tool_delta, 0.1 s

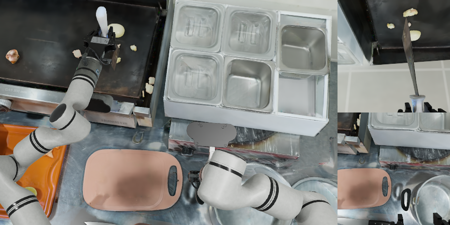R 93 910 243, 1 97 25, 100 0 -5, 54. L -178 873 649, 15 27 95, -99 0 16, 26. Camera 1329, 0 91 42, 100 0 0

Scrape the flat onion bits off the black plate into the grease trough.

R500500500500500500501 L499515503499500500474
